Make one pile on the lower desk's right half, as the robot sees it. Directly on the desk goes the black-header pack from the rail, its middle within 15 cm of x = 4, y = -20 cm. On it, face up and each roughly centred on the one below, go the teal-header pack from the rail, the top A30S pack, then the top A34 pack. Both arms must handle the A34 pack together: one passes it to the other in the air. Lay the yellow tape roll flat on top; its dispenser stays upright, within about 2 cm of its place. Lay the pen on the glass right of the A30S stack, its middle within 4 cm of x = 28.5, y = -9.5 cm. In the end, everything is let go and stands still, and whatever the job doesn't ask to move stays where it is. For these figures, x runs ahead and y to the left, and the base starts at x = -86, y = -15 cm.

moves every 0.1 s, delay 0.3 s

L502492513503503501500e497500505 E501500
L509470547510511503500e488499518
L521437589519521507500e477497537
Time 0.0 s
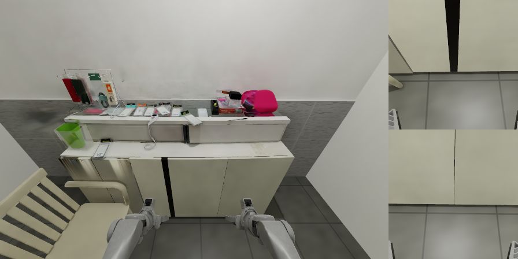C534 R561717349499586552600500501119e552612230 L447718346499587549600501500119e435611232 E500533

L534406616526531511500e466492553
L521433578518521508500e476493537
L526425572519526512500e472487542
L550409573522540520500e462476556
L555398570524548527500e454462568
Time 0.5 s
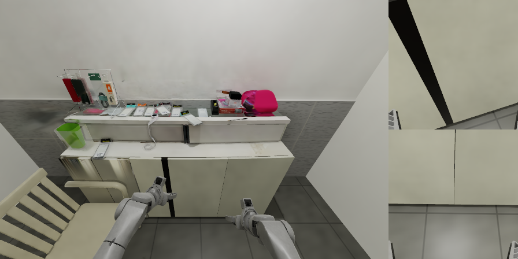C534 R561717349499586552600500501119e552612230 L459691381511571569594514470119e426608246 E500533

L537420544519547533500e454453564
L512448522513542537500e457447554
L484472508508535538500e462446542
L463487502504526535500e468450530
L456494501502518528500e476459520
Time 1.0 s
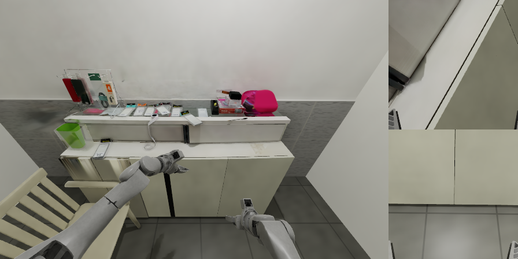C534 R561717349499586552600500501119e552612230 L483658403538562568532560427119e409594270 E500533

L465495502501510517500e485473511
L482496503501504508500e493488504
L494498502
hold
hold
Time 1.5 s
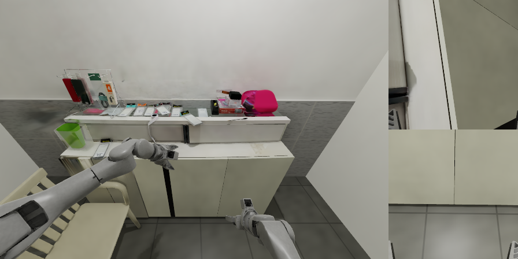C534 R561717349499586552600500501119e552612230 L469655402529574560485566426119e398577281 E500533

hold
L501498501e500498502
L507494502500505502500e500493507
L513486504501510504500e499486513
L518479505502515507500e498479518
L517474505503519510500e498471521
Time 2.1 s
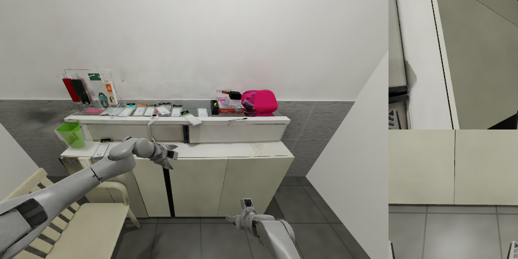C534 R561717349499586552600500501119e552612230 L471655402530575559482566427119e398574283 E500533

L512470505504522512500e497464523
L502468505503523515500e496458523
L490467503502523517500e497453521
L478465502502522519500e496449518
L463464500502521521500e495447512
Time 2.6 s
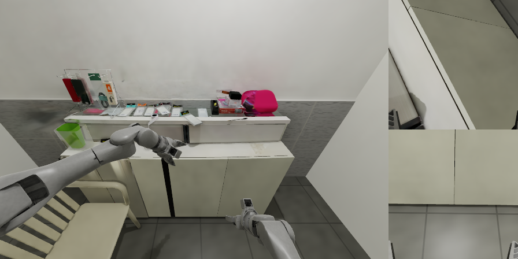C534 R561717349499586552600500501119e552612230 L478647401534580550446560441119e397561291 E500533

L451462500501519521500e494446507
L442460499501516521500e494447503
L437458498500514520500e494450498
L435457497500512519500e494455495
L437459496499509517500e495460492
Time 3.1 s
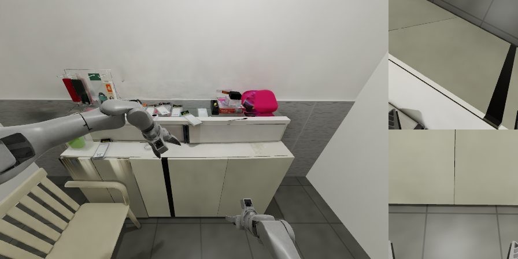C534 R561717349499586552600500501119e552612230 L460635397519590539411532467119e396538297 E500533

L443462494499507514500e495466491
L453466494499506511500e495473490
L464474495499504508500e496480492
L479483497500502504500e498488495
L493491499e498494497
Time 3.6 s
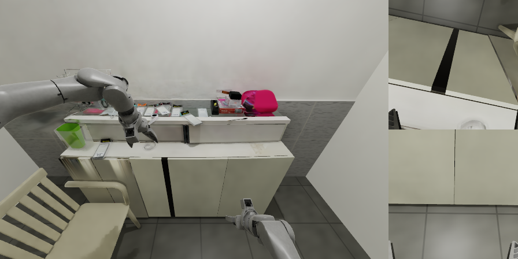C534 R561717349499586552600500501119e552612230 L430619393498594534402504482119e394521295 E500533

L500497500
hold
hold
hold
hold
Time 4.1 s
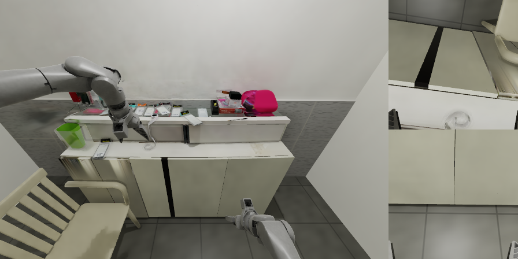C534 R561717349499586552600500501119e552612231 L425615392495594534401501484119e393517293 E500533

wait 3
R497495509502498499500e501500503
R487479534507493498500e503501509
R471455567514485496500e506502520
R454430594521477493500e509503530
R437408607526470490500e513502538
R459437569517481493500e509501527
R450428564519478491500e511499530
R419405567525465483500e516497540
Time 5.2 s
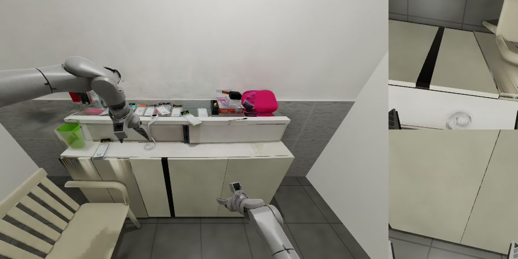C534 R541693380487571570594487530119e555612239 L425615392495594534401501484119e393517293 E500533

R441426550519475488500e512497532
R442430537519474485500e514494535
R416425525523462474500e520490544
R408425515526455465500e526485553
R433451502524458460500e528480553
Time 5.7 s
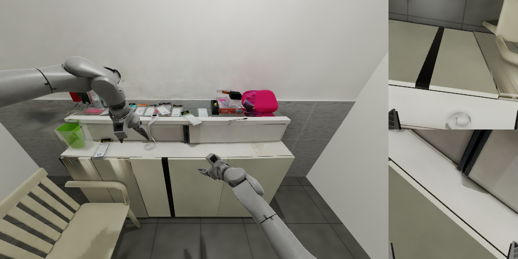C534 R511660403466552578568456558119e561611255 L425615392495594534401501484119e393517293 E500533

R461477495521463457500e528477549
R490497495518468456500e528474545
R515509501515475457500e526473539
R534512508513482459500e523474533
R542509513511487465500e519477526
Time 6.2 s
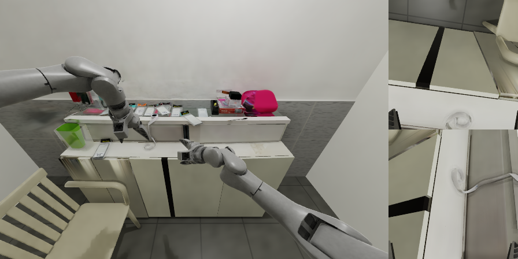C534 R478643399449557564475419552119e573603275 L425615392495594534401501484119e393517293 E500533

R540504515508491474500e515482519
R528501512505496484500e509488512
R514499507502499493500e504494506
R505498504
R503498503
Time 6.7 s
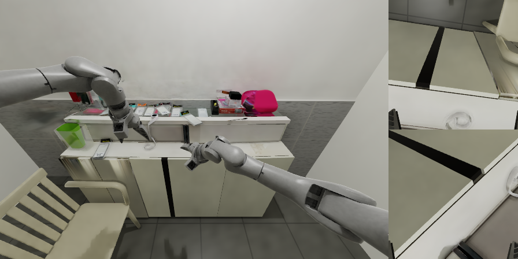C534 R494650402469570565426439530119e581594286 L425615392495594534401501484119e393517293 E500533

R503498503
R503498503
R503498503
R502499502
R501499502
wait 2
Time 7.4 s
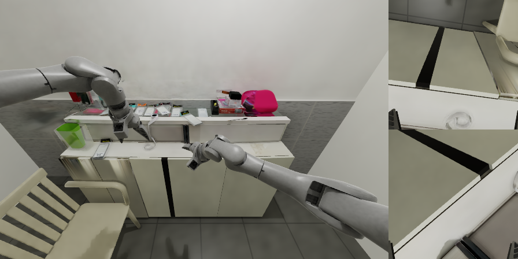C534 R495649402470570565425440530119e582593287 L425615392495594534401501484119e393517293 E500533

hold
R498499499500499500500e501499501
R492497498500495498500e501495505
R485496495499490496500e500490512
R479495491498486494500e500484518
R476491489498483492500e500478523
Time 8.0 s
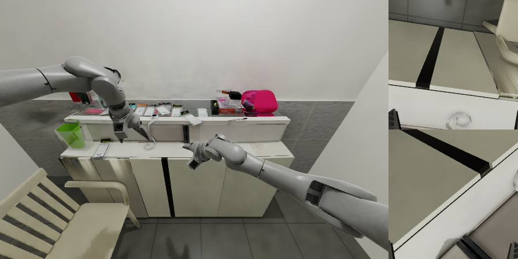C534 R494649403470570565424441528119e582591289 L425615392495594534401501484119e393517293 E500533

R477487487499480490500e499472527
R482484486499478488500e500467529
R489482484498477487500e500463529
R497479483497476486500e499459529
R506478481497477485500e500456527
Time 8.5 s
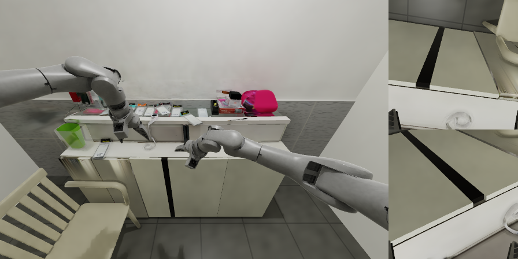C534 R485646396464578551410456504119e582581299 L425615392495594534401501484119e393517293 E500533

R515475481498478485500e501453524
R522472482498479485500e501452521
R529471484497481485500e501452518
R533469486497483486500e500454514
R532468487497485487500e500458511
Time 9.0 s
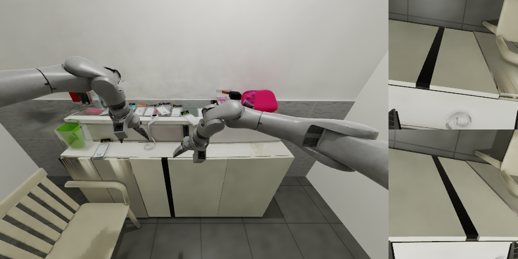C534 R490637385470590532407480470119e582561311 L425615392495594534401501484119e393517293 E500533

R530471488498488489500e500463507
R526475490498490491500e501470505
R521480493498493493500e501477503
R512487495499496496500e500486501
R503495496e501494500
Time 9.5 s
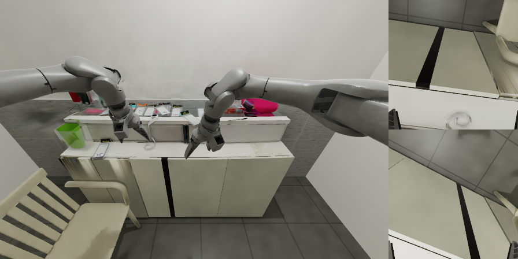C534 R507624378484596522414497448119e582543316 L425615392495594534401501484119e393517293 E500533

R501500497
R500501497
R500502497
R500502497
R500502497
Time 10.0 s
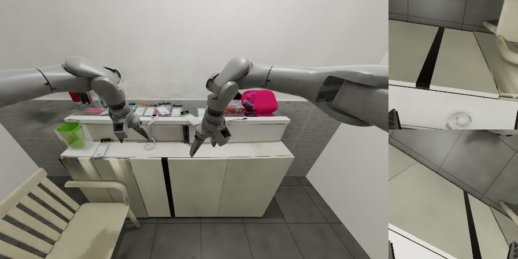C534 R510621378487597521416500445119e583538317 L425615392495594534401501484119e393517293 E500533

R499501497
R500501498
hold
R500500499500500500462 L499499500500500500461
R499499499500500500461 L499499500500500500461
R499499500500500500480 L500499499500500500480
R500499501500500500505
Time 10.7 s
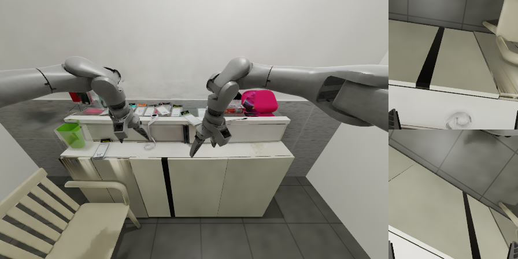C534 R510621377486597520416500445101e583538316 L425615392495594534401501484101e393517293 E500533

hold
hold
hold
hold
B505500500
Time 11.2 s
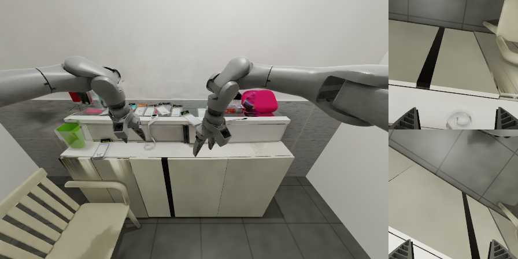C534 R510621377486597520416500445080e583538317 L425615392495594534401501484079e393517294 E500533

B510501500
B515502500
B519502500
B520503501
B521503501
B521504500
B521504500
B522504500
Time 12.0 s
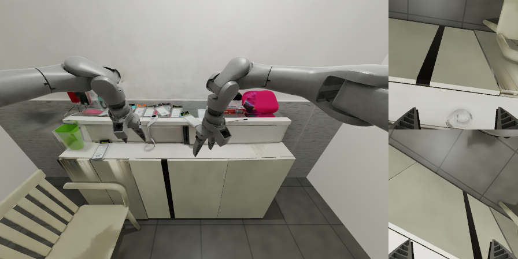C533 R509616380486597520416499446080e581532319 L424610396496594534401501485079e391511298 E500533

B522504500
B522505500
B522505500
B522505501
B521505501
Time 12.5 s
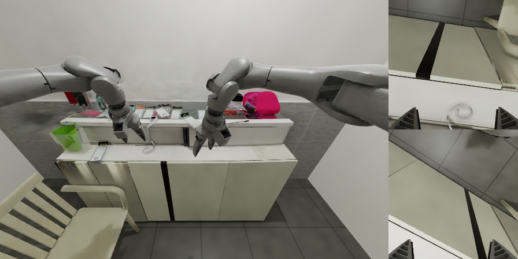C533 R512619381486597520416499446080e584535320 L427613397496594534401501485079e394514298 E500533

B521505500
B521504500
B521504500
B522504500
B522505500
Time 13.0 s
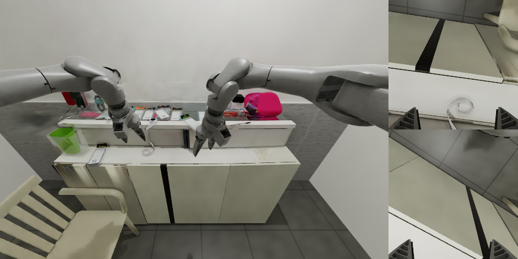C534 R510621378486597520416499446080e582537317 L425615394496594534401501485079e392516295 E500533

B522505501
B522505501
B522505500
B521505500
B521504501
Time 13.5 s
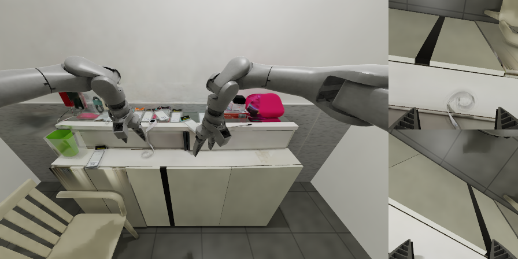C534 R515620383486597520417499445080e588537324 L430614398495594534401501483079e399516299 E500533

B521504501
B521504500
B522505500
B522505500
B522505500
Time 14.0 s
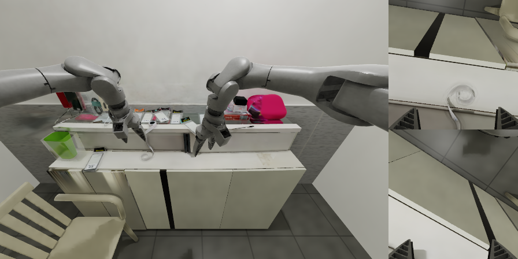C534 R512619379486597520416499446080e584536319 L428613396496594534401501485079e394515297 E500533

B522505501
B521505501
B521504500
B521504500
B521504500
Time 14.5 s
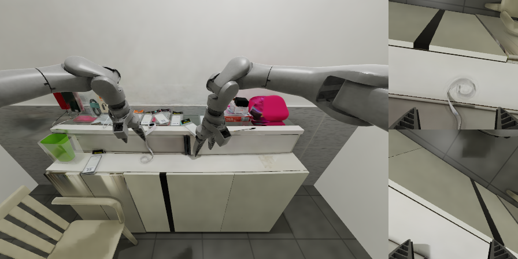C534 R508620383486597520417499445080e581536324 L423614398495594534401501483079e391515299 E500533

B522505501
B522505500
B522505500
B522505501
B522505500
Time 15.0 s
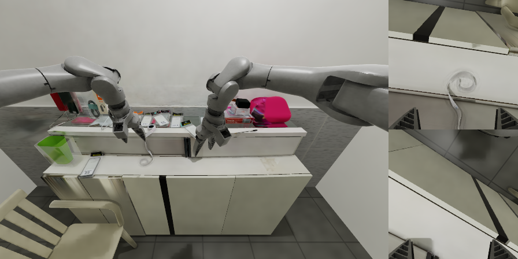C535 R509621377486597520416499445080e582537316 L425615392495594534401501484079e392516293 E500533

B521505500
B521504500
B521504501
B521504501
B522505501
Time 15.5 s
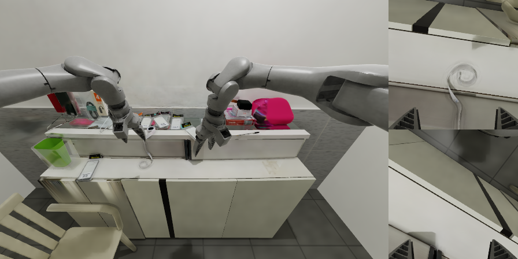C533 R511616380487597520416499446080e583533319 L426610396496594534401501485079e392512298 E500533

B522505500
B522505500
B522505500
B522505500
B521504501
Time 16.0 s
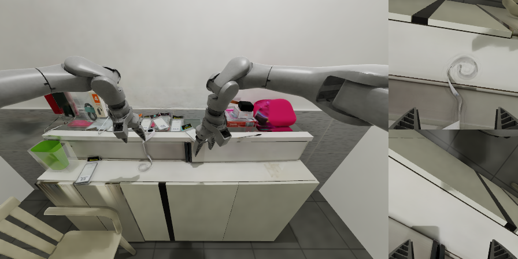C533 R505614382486597520416499446080e578531321 L421609397495594534401501484079e388510299 E500533

B521504501
B521504500
B521505500
B522505500
B522505501
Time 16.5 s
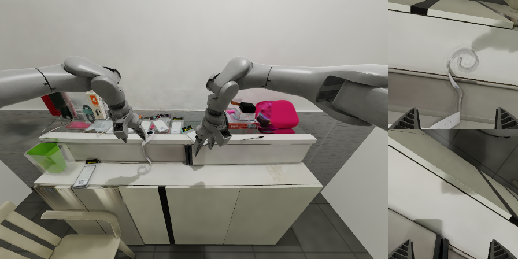C533 R510617379486597520416499446080e583533319 L426611395495594534401501484079e393512296 E500533

B522505501
B522505500
B521504500
B521504500
B521504500
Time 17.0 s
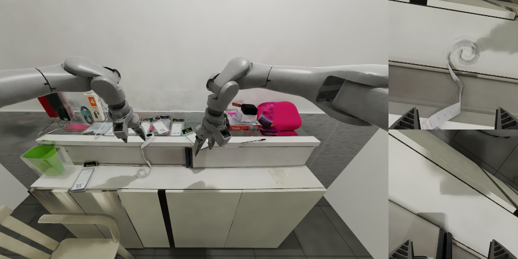C534 R513618377486597520416499446080e585534317 L428612394496594534401501485079e395513295 E500533

B522505500
B522505501
B522505501
B522505500
B521505500
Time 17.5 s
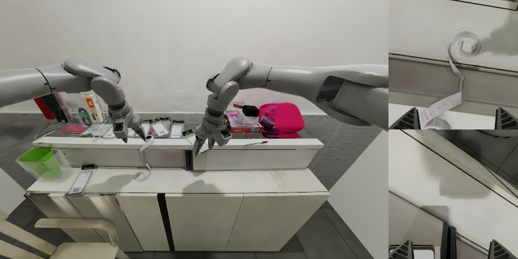C533 R509616380486597520416499446080e581533319 L424611396496594534401501485079e391512297 E500533

B521505500
B521504500
B521504501
B522504501
B522505500
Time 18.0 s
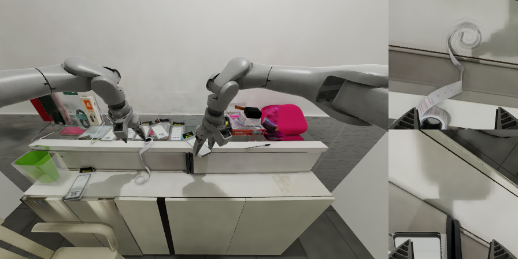C534 R510616378486597520416499445080e583533318 L426611393495594534401501484079e393512294 E500533

B522505500
B522505500
B522505501
B522505501
B521504500
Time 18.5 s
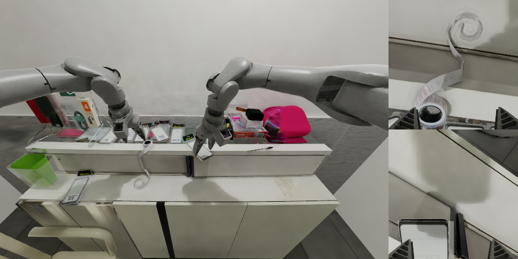C533 R509617381486597520416499446080e581534320 L425611397496594534401501485079e391513298 E500533

B521504500
B521504500
B521505500
B522505501
B522505501
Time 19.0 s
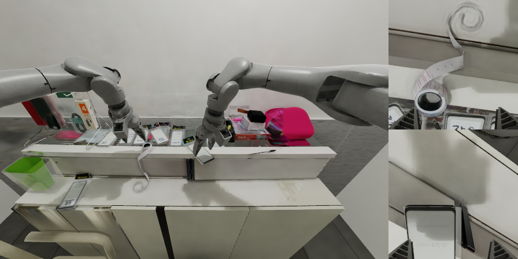C534 R511619378486597520416499446080e584536318 L427613394495594534401501485079e394515295 E500533

B522505500
B522505500
B521504500
B521504501
B521504501
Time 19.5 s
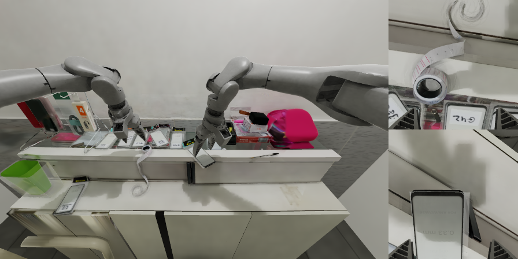C534 R508621378486597520416499446080e580538318 L423615394495594534401501484079e390516295 E500533

B521505500
B522505500
B522505500
B517504500
B512503500
